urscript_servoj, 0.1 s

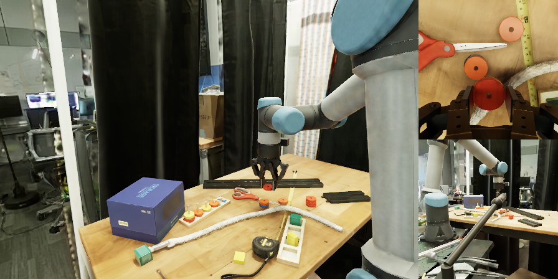R joints -215 -79 110 -122 -90 45, 501 -187 100, 0 0 -100, -98 -17 0, 33. Camera 79 500 466, 70 -67 -24, -70 -71 -5
servoj([-3.7530, -1.3705, 1.9231, -2.1222, -1.5690, 0.7858])
rq_move(156)

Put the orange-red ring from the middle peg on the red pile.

servoj([-3.9597, -1.4343, 2.0170, -2.1537, -1.5703, 0.5800])
rq_move(209)
